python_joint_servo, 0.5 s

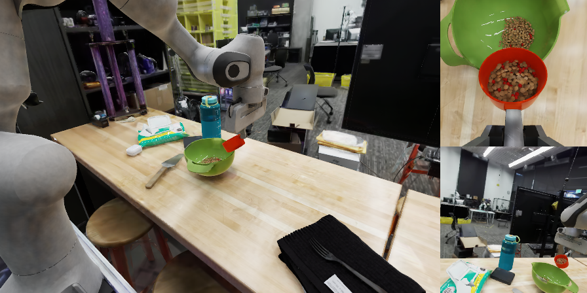R joints 21 16 -34 -121 12 131 -69, 555 -123 179, -2 1 -100, 100 5 -2, 16. Camera -32 -474 488, 70 55 -46, 60 -80 -4
arm.servo_j([0.360, 0.271, -0.598, -2.104, 0.216, 2.293, -1.202])
arm.gripper.move(0.016)

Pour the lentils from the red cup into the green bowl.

arm.servo_j([0.770, 0.235, -0.684, -2.234, -0.714, 2.255, -0.249])
arm.gripper.move(0.000)
